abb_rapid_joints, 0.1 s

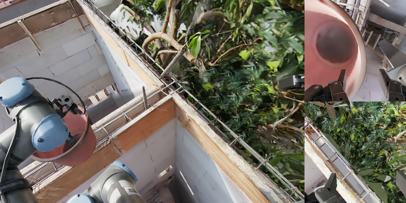R joints -72 -53 -113 -77 81 15, 368 -368 410, 46 -2 -89, -1 -100 2, 88. L joints -39 -48 -127 -90 92 82, 237 405 265, 3 9 -100, -52 -85 -9, 51. Camera 5 -4 857, 56 13 -82, 8 -99 -10
T_ROB_R: MoveAbsJ [-71.9,-53.4,-113.1,-77.3,81.1,15.1], vmax, fine, tool0;
T_ROB_R: g_MoveTo 87.6;
T_ROB_L: MoveAbsJ [-39.0,-47.9,-126.8,-90.2,92.1,81.7], vmax, fine, tool0;
T_ROB_L: g_MoveTo 50.6;

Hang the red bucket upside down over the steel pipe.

T_ROB_L: MoveAbsJ [-38.5,-48.8,-132.2,-84.6,92.1,82.2], vmax, fine, tool0;
